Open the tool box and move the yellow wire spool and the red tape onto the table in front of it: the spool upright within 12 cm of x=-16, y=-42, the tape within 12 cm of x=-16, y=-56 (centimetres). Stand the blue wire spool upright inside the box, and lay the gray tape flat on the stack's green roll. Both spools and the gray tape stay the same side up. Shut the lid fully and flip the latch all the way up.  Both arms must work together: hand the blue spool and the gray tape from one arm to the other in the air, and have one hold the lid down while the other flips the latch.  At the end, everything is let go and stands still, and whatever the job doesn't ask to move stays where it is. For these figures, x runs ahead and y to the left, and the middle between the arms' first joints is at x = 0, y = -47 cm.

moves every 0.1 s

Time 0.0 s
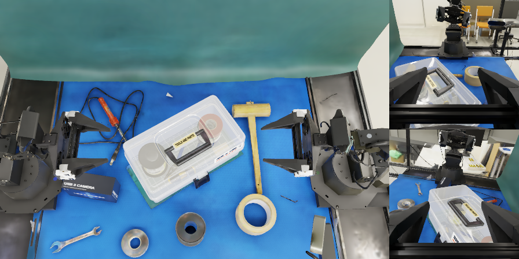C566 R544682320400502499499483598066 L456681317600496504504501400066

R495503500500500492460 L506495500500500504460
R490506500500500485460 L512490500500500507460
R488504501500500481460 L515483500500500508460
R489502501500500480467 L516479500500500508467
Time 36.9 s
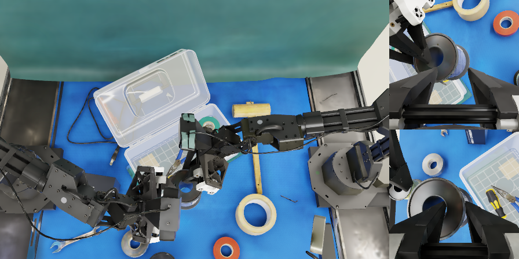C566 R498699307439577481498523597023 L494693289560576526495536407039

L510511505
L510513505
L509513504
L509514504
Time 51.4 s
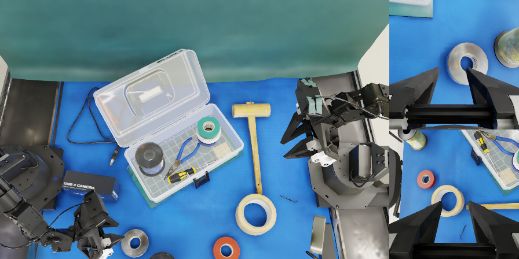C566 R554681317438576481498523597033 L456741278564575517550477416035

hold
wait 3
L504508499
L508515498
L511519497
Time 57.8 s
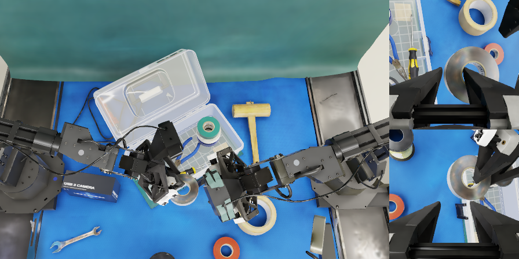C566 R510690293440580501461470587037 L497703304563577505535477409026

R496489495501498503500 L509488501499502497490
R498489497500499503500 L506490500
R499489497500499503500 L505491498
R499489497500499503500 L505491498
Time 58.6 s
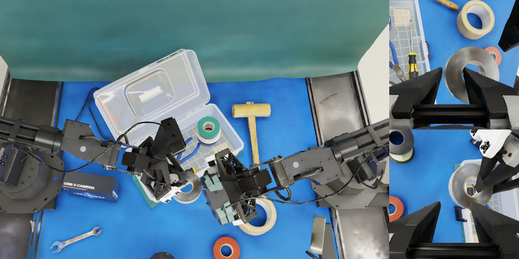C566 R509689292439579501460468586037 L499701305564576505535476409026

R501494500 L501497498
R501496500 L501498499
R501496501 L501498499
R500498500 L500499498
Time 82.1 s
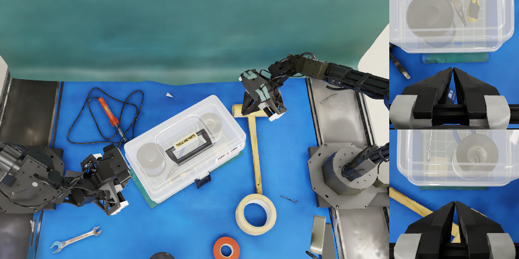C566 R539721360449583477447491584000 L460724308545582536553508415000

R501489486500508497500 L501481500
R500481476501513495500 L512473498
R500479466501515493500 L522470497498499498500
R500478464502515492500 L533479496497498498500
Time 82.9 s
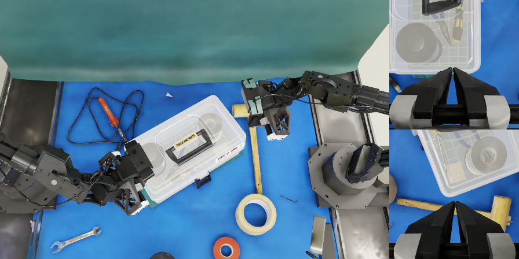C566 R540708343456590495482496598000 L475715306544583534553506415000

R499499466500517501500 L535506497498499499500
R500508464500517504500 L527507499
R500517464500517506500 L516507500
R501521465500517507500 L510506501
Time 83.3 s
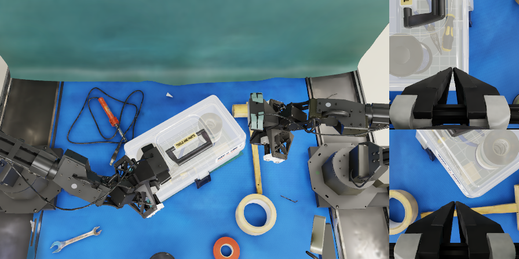C566 R542709331452587505509499600000 L482719305544583533553506415000

R496523467502516507500 L506504502
R493524471503516507500 L504505503
R484524477503515506540 L503505503
R478526482504515504540 L502505503
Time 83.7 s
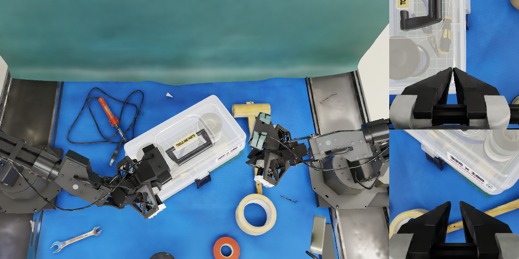C566 R540716322447583517535503593021 L483719305546583533553505415000

R473527487504516503540 L501504503
R469526488504517503535 L501505503
R464522489504517503522 L501505503
R463521488504517503509 L501504503
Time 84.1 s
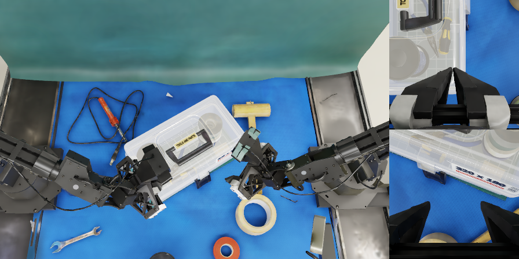C566 R531725318451581532559504581065 L483719305546583533553504415000

R464522489504517503500 L500504504
R468521489504515503500 L500504503
R476515491504509502500 L500504503
R482514492503506502500 L500504503
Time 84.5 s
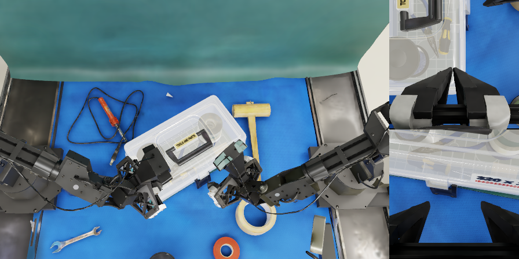C566 R522732315456579543574504567065 L483719305546583533553504415000

R485513493503505502500 L500503503
R487514494503504501500 L500504503
R489512493502503501500 L500504503
R492507494 L500504503
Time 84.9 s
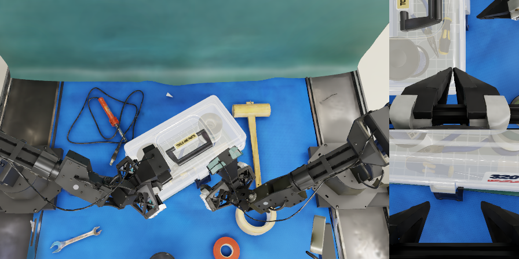C566 R519736314459578547579504561065 L483719305546583533553504415000

R494506495 L500504503
R495507495 L500503503
R495508495502499501500 L500504503
R495508494 L500504503
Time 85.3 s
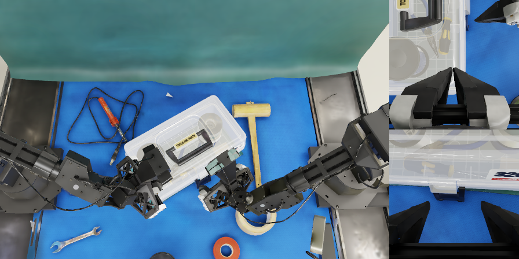C566 R518739314460578548580505559065 L483719305546583533553504415000

R495508494 L500503503
R496507495 L500504503
R496504495 L500504503
R497502495 L500504503
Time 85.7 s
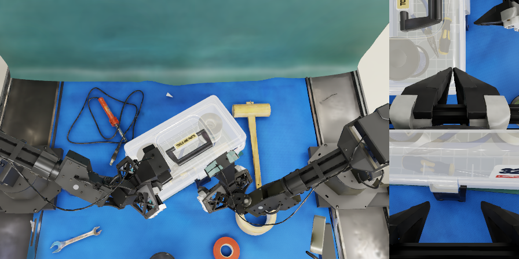C566 R518741314460578549580504559065 L483719305546583533553504415000

R497500495 L500504503
R497501495 L500504503
R497501495 L500504503
R497501495 L500503503
R498500496 L500503503
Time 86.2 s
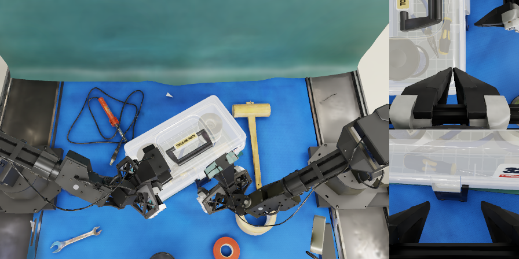C566 R517741313459577549580504560065 L483719305546583533553504415000

R499500496 L500503503
L500504503
L500504503
L500504503
L500504503
L500504503
L500503503
R498503502500501499500 L500504503
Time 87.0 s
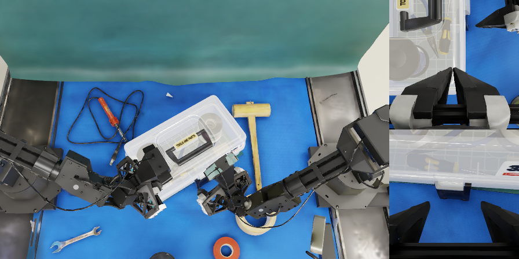C566 R517741313458577548579504561065 L483719305546582533553504415000

R496506504500502499500 L500503503
R495510507501503498500 L500504503
R494512510501504497500 L500504503
R494513513501504497500 L500503503
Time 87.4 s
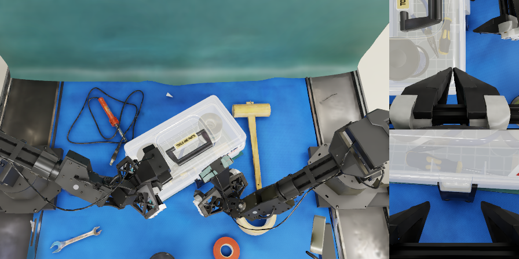C566 R515744313461577550580502560065 L483719305546582533553504415000

R494512514501504498500 L500504503
R496508511501503498500 L500503503
R497506510501503498500 L500503503
R497506509500503498500 L500504503
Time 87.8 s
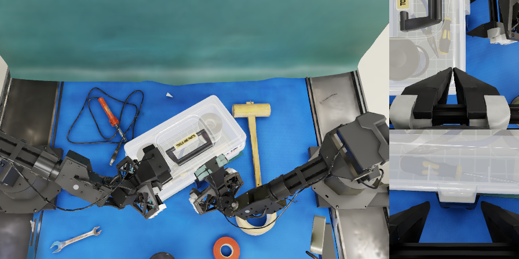C566 R513747315463578551582500558065 L483719305546582533553504415000

R498506509500503498500 L500504503
R498505510 L500504503
R498504509 L500503503
R499504508501502499500 L500504503
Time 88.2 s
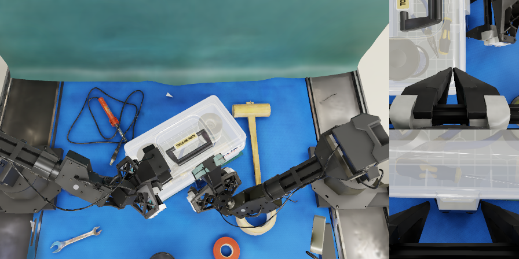C566 R512749316465578552583499556065 L483719305546582533553504415000

R499503508 L500504503
R499502507 L500504503
R499501507 L500503503
R500500507 L500503503
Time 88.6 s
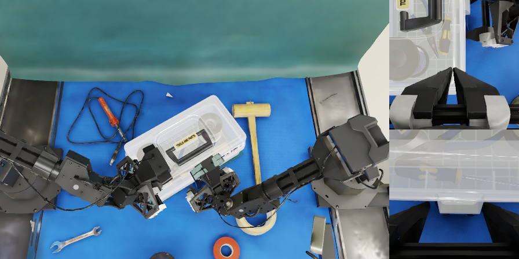C566 R512750316466578552583499556065 L483719305546582533553504415000

R500499506 L500503503
R501499506 L500504503
R501499506 L500504503
R501499505 L500503503
R501499503 L500503503
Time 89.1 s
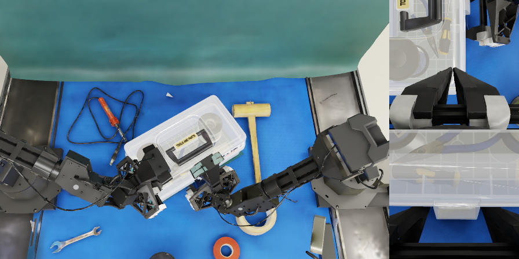C566 R512750317466578553583499555065 L483719305546582533553504415000

L500504503
L500503503
L500503503
L500503503
L500504503
L500503503
L500504503
R500500501500500499478 L500504503
R500500501500500499478 L500503503
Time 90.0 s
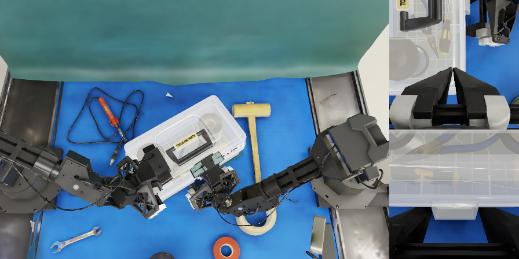C566 R512750318467578553583498555052 L483719305546582533553504415000

R500500500500500500488 L500503503
L500503503
L500504503
L500504503
R499499500500500500506 L500503503
L500504503
R501500497 L500503503
R503500494 L500503503
R505499490 L500503503
R508498487 L500503503
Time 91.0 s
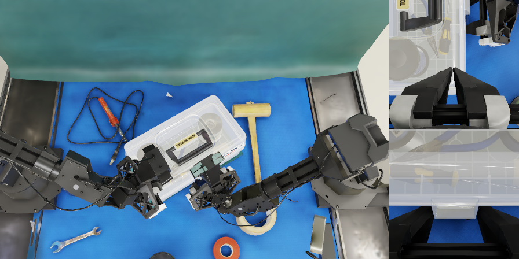C566 R512750317467578553584498555047 L483719305546582533553504415000

R510495482 L500504503
R512493480 L500504503
R512491480 L500503503
R511488481 L500503503
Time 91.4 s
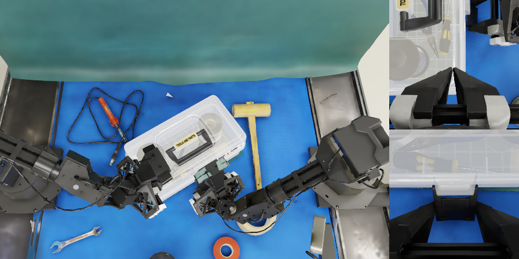C566 R515748313468578554584497554047 L483719305546582533553504415000

R509486484 L500503503
R508484486 L500503503
R506482488 L500504503
R505481490 L500503503
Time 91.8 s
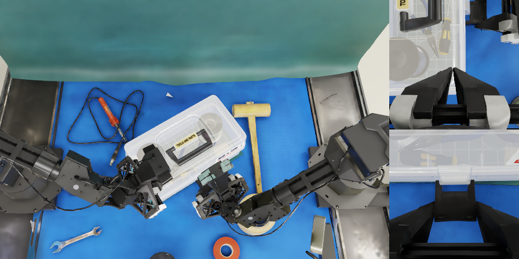C566 R517743311468578554584498554047 L483719305546582533553504415000

R503481493 L499504503
R502482494 L499504503
R500481496 L499504503
R497481498 L499504503
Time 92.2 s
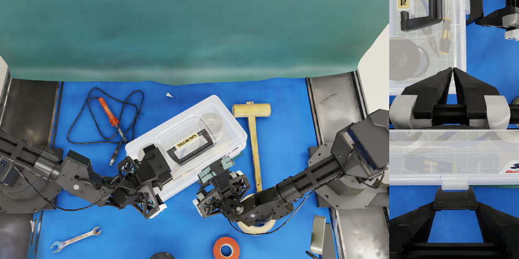C566 R517738312468578554584496554047 L484719305547582533552504415000

R495482500 L498503503
R494482500 L498503503
R494483501 L498503503
R493486502 L498503503
